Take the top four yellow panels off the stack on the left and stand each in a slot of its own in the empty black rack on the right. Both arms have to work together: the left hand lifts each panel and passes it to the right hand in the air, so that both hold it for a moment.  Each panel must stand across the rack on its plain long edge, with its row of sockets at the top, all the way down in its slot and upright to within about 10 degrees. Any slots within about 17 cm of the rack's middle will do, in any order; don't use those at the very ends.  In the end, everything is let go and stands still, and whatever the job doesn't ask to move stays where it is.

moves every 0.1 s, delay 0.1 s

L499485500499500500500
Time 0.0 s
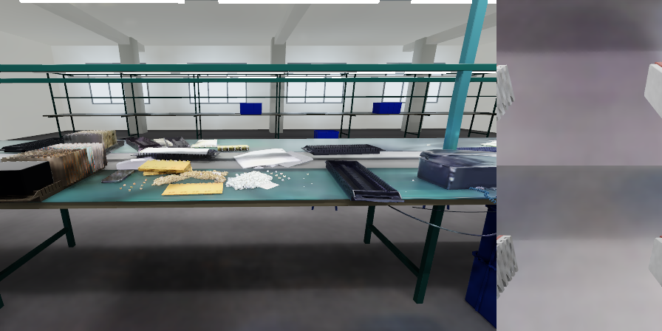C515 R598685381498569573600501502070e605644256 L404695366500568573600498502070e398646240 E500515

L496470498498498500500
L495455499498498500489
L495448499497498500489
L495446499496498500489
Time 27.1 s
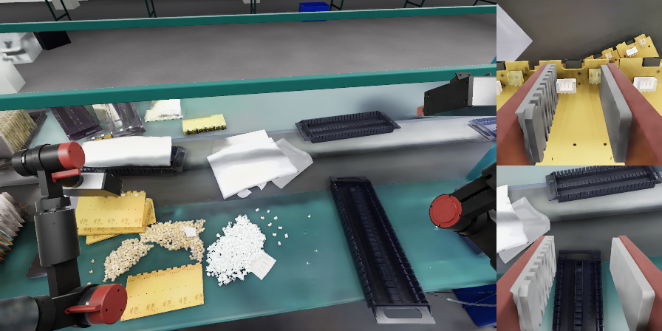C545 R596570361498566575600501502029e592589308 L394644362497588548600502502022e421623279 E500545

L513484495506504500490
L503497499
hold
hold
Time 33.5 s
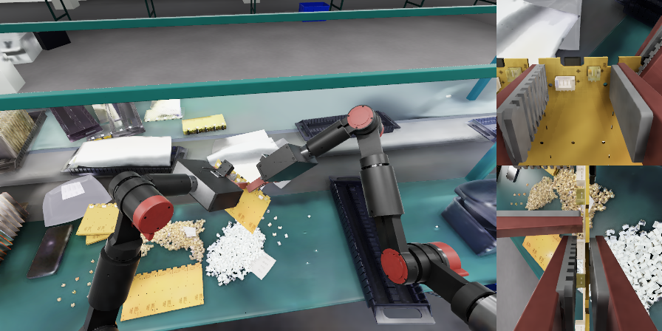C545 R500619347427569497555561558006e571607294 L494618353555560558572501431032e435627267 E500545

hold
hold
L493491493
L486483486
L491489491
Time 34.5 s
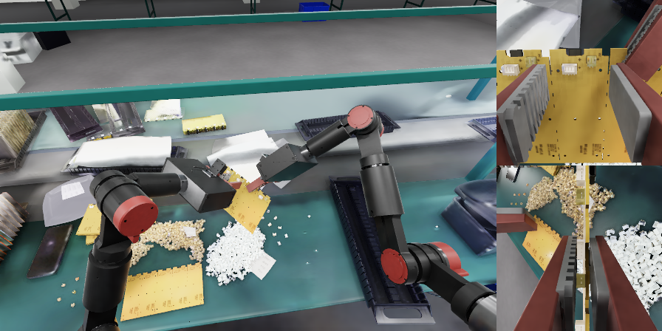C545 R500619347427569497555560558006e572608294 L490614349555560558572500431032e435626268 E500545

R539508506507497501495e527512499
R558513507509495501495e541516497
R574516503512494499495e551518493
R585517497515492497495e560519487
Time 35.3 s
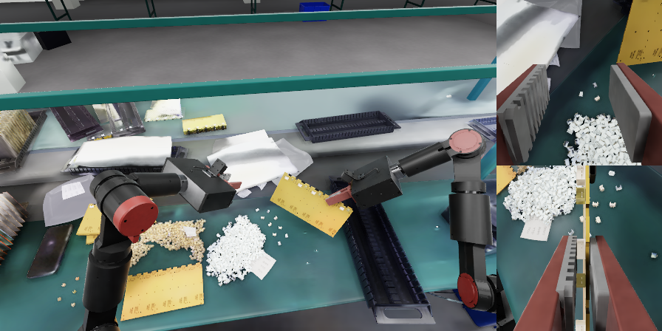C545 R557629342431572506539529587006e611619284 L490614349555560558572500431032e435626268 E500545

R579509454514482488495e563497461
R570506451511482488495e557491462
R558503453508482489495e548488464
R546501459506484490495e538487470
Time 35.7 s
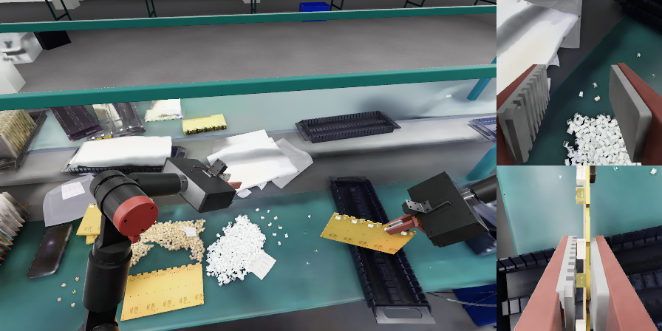C545 R589632323443582504515506599006e636617269 L490614349555560558572500431032e435626268 E500545

R533499468504488493495e527489476
R519499480502493496495e516493485
R507500493e506497494
hold
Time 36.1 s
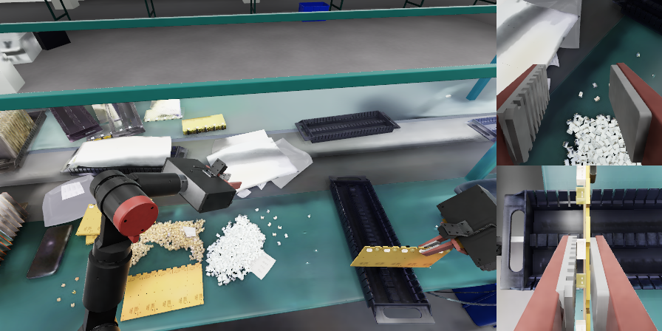C545 R601632312450587500500500600006e647614261 L490614349555560558572500431032e435626268 E500545

hold
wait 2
R500502499
R501504499
R501504499
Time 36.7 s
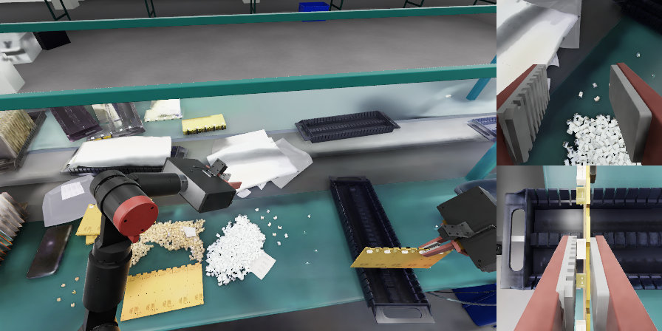C545 R601633312450587500500500600006e647614260 L490614349555560558572500431032e435626268 E500545

R501504499
R501502499
R501502499
R501503500
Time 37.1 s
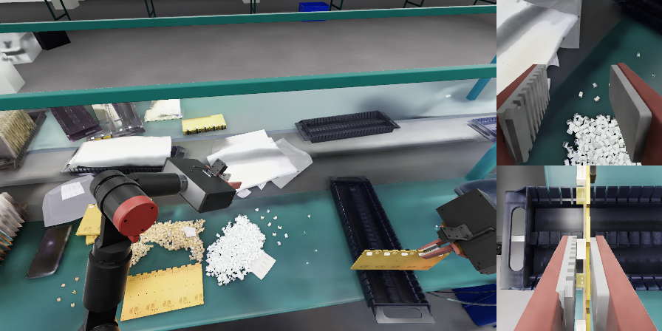C545 R601635311450586500500500600006e648614258 L490614349555560558572500431032e435626268 E500545

R501503500
R501503499
R501503499
R501503499
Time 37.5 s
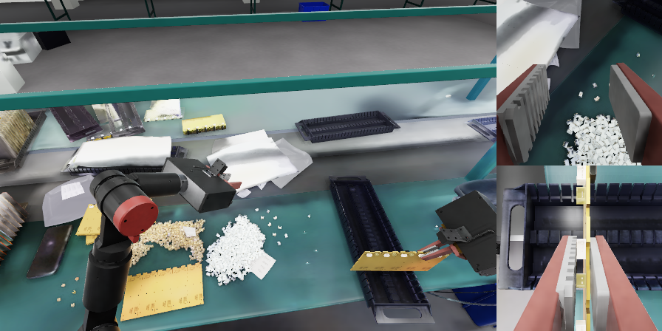C545 R601636311450586500499500600006e648614257 L490614349555560558572500431032e435626268 E500545

R501503499
R502503499
R501503500
R500503500
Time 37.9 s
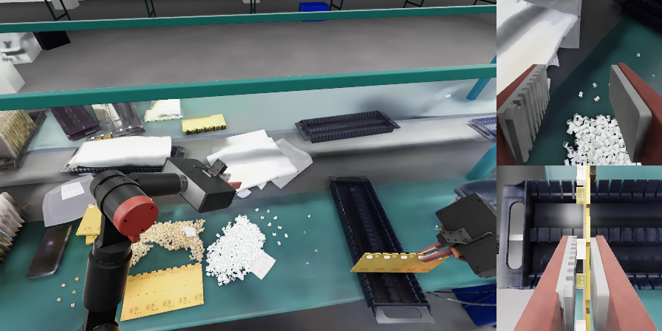C545 R602637311450586500499500600006e648615256 L490614349555560558572500431032e435626268 E500545

R500502500
R500502500
hold
hold
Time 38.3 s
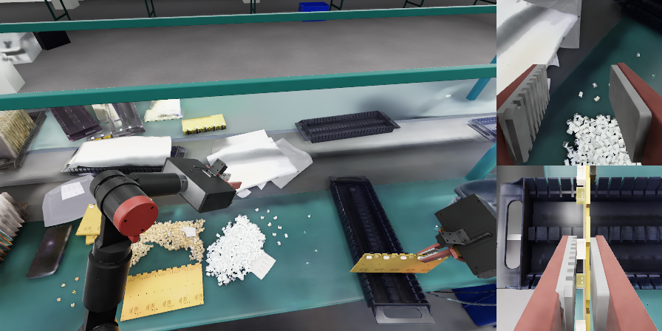C545 R602638311450586500500500600006e648615255 L490614349555560558572500431032e435626268 E500545

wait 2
R500501500
R500502501500499500494
R500502501
R500502500
hold
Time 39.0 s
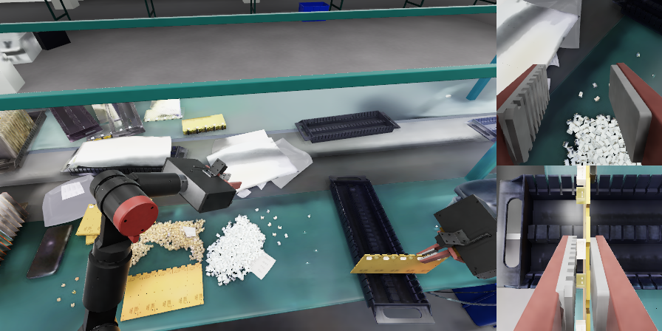C545 R602639311450586499499500600006e648615255 L490614349555560558572500431032e435626268 E500545

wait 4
R500498500
R500497501
R500496501
R501496501
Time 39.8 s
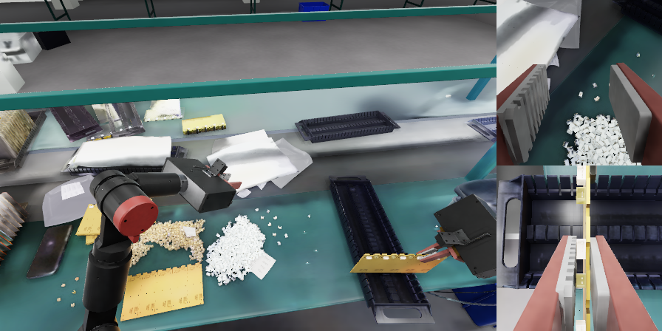C545 R602639311450586500499499600006e648615256 L490614349555560558572500431032e435626268 E500545

R501496500
R500496500
R500499500
R500502500
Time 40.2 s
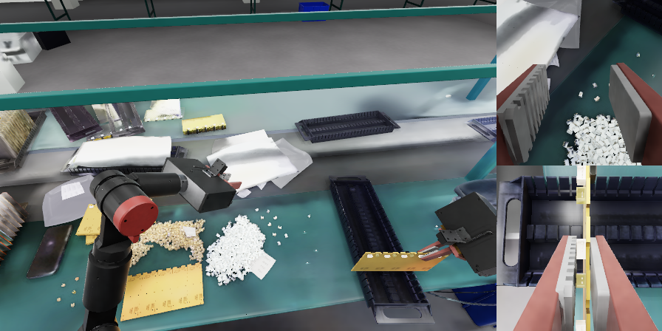C545 R602637311450587500499499600006e648615256 L490614349555560558572500431032e435626268 E500545

R500503500
R500503499
R500502499
R500502500
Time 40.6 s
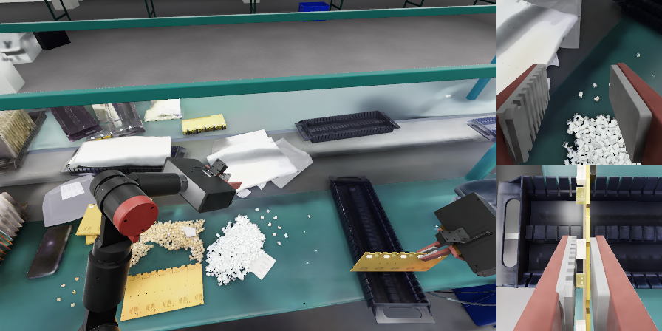C545 R602638311450586500499499600006e648615256 L490614349555560558572500431032e435626268 E500545

R500502500
hold
R500501499
R500502499
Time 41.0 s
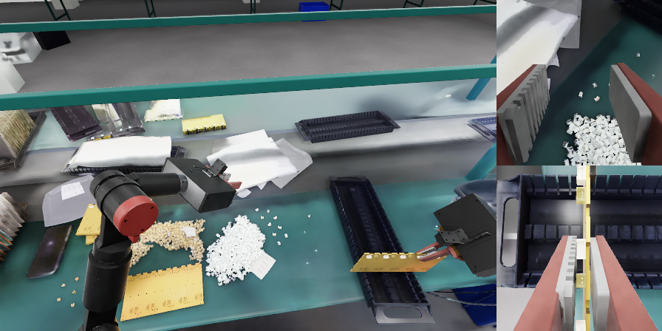C545 R602639311450586500499499600006e648615256 L490614349555560558572500431032e435626268 E500545

hold
R500501500
R500500500
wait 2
R500499499
R500498499
hold
R500497500
R500496499
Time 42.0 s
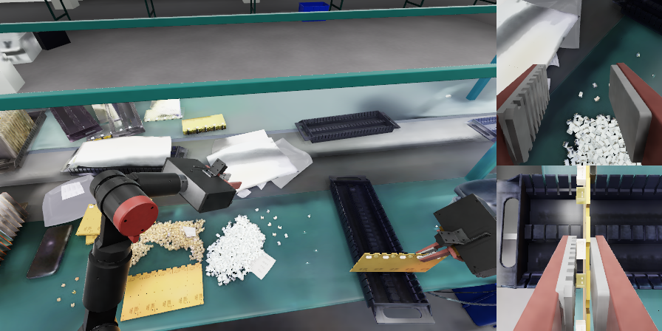C545 R602639311450586500499499600006e648615256 L490614349555560558572500431032e435626268 E500545

R500496499
R500495499
R500495499
R500497499
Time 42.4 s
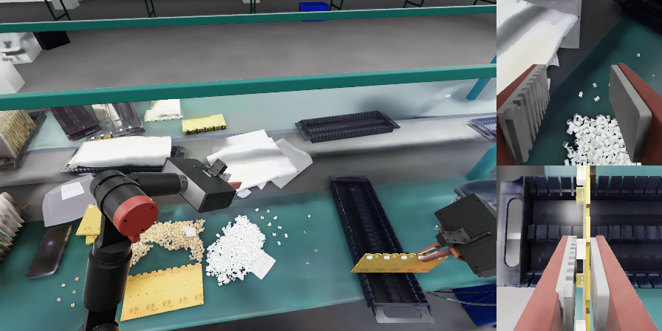C545 R602638311450587499499500600006e648615256 L490614349555560558572500431032e435626268 E500545

R500500500
R500502500
R500502500
R500502500
R500502500
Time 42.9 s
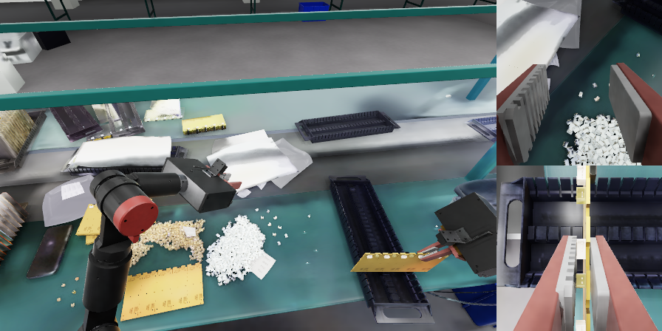C545 R602638311450586500499500600006e648615256 L490614349555560558572500431032e435626268 E500545

R500502500
R500502500
R500502500
R500501499
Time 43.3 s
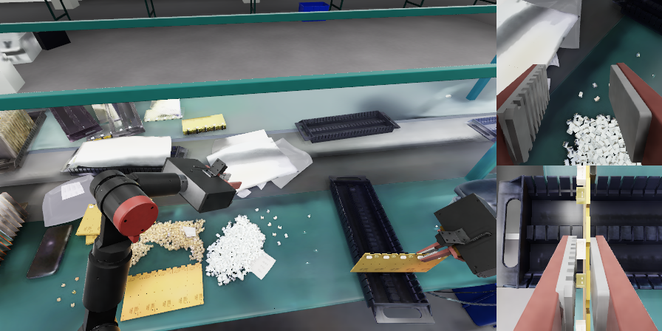C545 R602639311450586500499500600006e648615256 L490614349555560558572500431032e435626268 E500545

R501501499
R500502500
hold
R500501500
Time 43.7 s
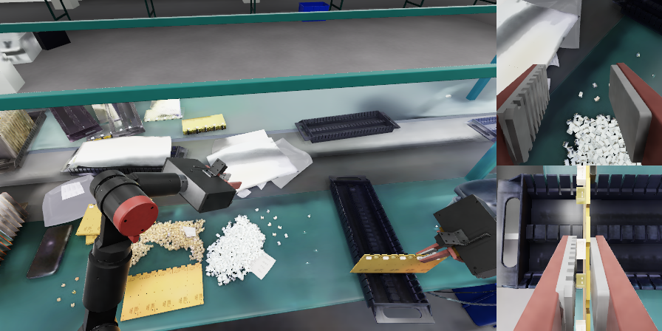C545 R602639311450586500499500600006e648615255 L490614349555560558572500431032e435626268 E500545

R500502500
R500503500
R500503500
R500503500
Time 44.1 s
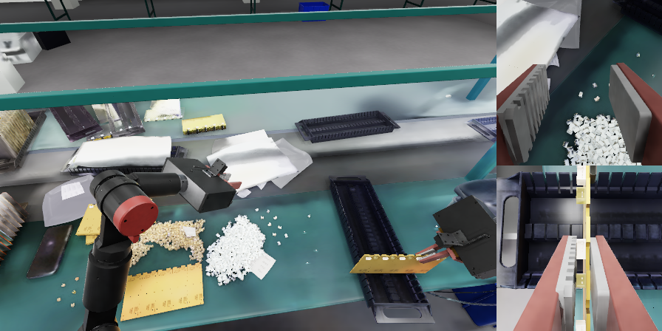C545 R602640311450586500499500600006e648615255 L490614349555560558572500431032e435626268 E500545

R500503500
R500503500
R500504500
R500503500
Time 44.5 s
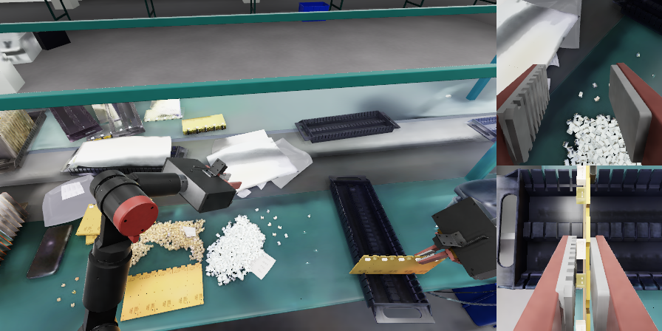C545 R602642311450586500499500600006e648616254 L490614349555560558572500431032e435626268 E500545

R500503500
R500504500
R500503500
R500502500
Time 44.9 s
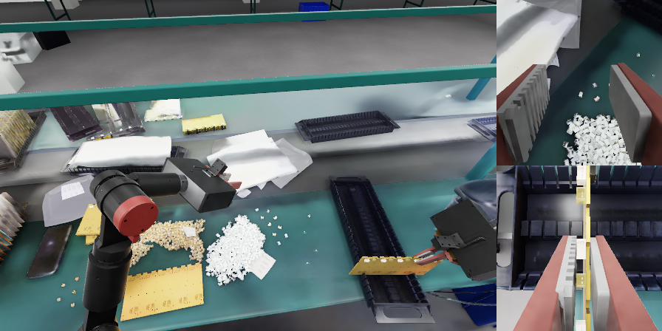C545 R602643311450586500499500600006e648616253 L490614349555560558572500431032e435626268 E500545

R500502500
R500502500
R500502500
R500502500
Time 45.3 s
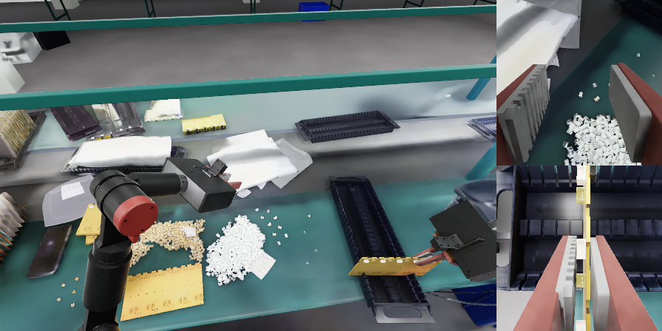C545 R602644311450586500499500600006e648616253 L490614349555560558572500431032e435626268 E500545

R500500500
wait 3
L496504504499499501500e499499502
L483515515497495505500e495498507
L464529528493490509500e491496513
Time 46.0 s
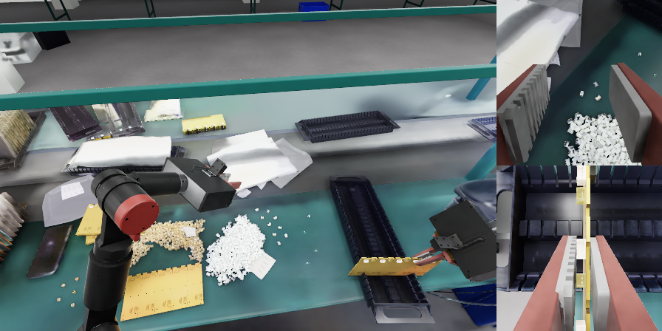C545 R602644311449586500499500600007e648616252 L489615351553562558573501432032e434626269 E500545

L444541538490486513500e487494518
L426546542487483514500e484491522
L410547540485480514500e481488525
L401545533483478513500e479486527
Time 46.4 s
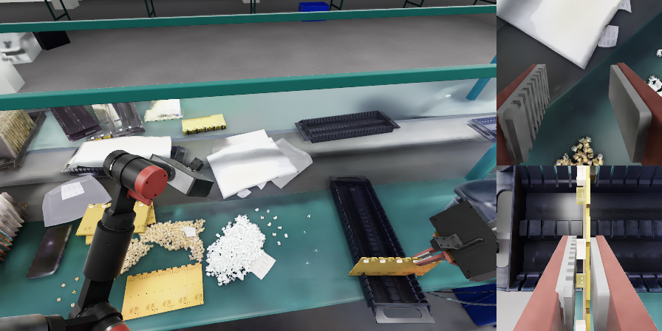C545 R602644311449586500499500600007e648616252 L463634366528579555586505449032e429623276 E500545

L396541522481476510500e479483528
L399535510481476507500e479481527
L410529500481478504500e480480525
L424524491482480500500e482479523
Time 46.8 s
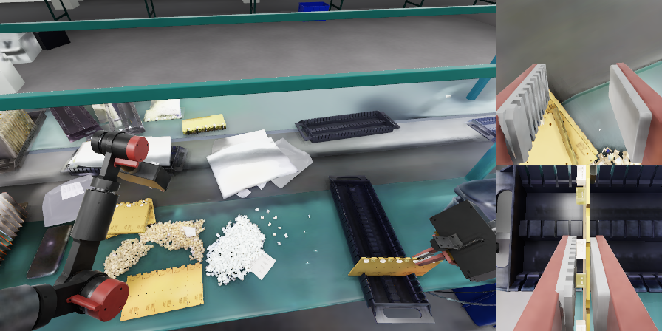C545 R602644311449586500499500600007e648616253 L420652373500594534598507479032e420616287 E500545

L440518486484482497500e484481519
L457513485487486496500e487483516
L472507488491490497500e491487511
L485503493495494498500e495492506
